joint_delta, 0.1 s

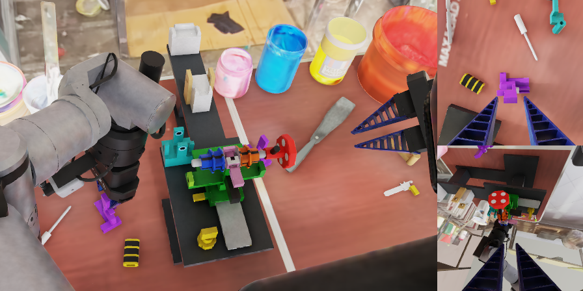R joints -47 -115 51 -133 -145 32 4, 297 -164 363, 25 63 -74, -96 8 -26, 19. L joints -72 40 -75 -68 74 82 -68, 412 203 98, -9 24 -97, 94 34 0, 41. Camera 38 198 856, 49 -26 -83, -28 -95 14

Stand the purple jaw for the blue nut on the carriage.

R500500500500500500500501 L508494496511496490505501
